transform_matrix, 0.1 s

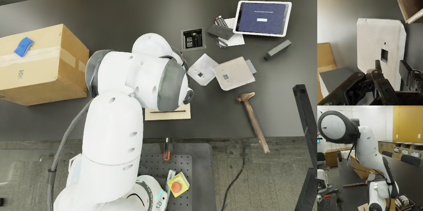R 571 43 39, 51 66 -55, -33 -45 -83, 34. Camera 147 -203 954, 28 20 -94, 3 -98 -20
matrix: 0.796 -0.327 0.509 0.571 -0.605 -0.448 0.658 0.043 0.013 -0.832 -0.554 0.039; gripper: 0.034

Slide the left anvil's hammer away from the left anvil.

matrix: 0.835 -0.292 0.466 0.563 -0.550 -0.481 0.683 0.037 0.024 -0.827 -0.562 0.081; gripper: 0.074
